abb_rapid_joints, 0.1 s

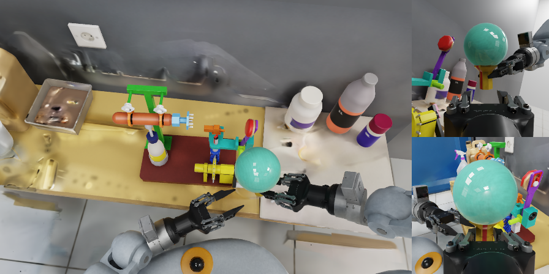R joints -73 -23 -18 128 69 30 -12, 317 -199 203, 52 72 -46, 78 -62 -9, 32. L joints 64 -56 16 -102 -40 -11 37, 305 -135 170, 19 -97 13, -96 -16 23, 50. Camera 84 -4 991, 45 -10 -89, -23 -97 0
T_ROB_R: MoveAbsJ [-73.2,-22.6,-18.3,127.9,69.2,29.6,-11.8], vmax, fine, tool0;
T_ROB_R: g_MoveTo 32.1;
T_ROB_L: MoveAbsJ [64.3,-55.8,16.5,-101.7,-39.7,-11.4,37.3], vmax, fine, tool0;
T_ROB_L: g_MoveTo 49.8;

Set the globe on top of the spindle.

T_ROB_R: MoveAbsJ [-73.2,-22.6,-18.3,127.9,69.2,29.6,-11.9], vmax, fine, tool0;
T_ROB_R: g_MoveTo 0.0;
T_ROB_L: MoveAbsJ [63.0,-56.5,17.0,-101.0,-40.3,-10.1,38.5], vmax, fine, tool0;
T_ROB_L: g_MoveTo 48.9;
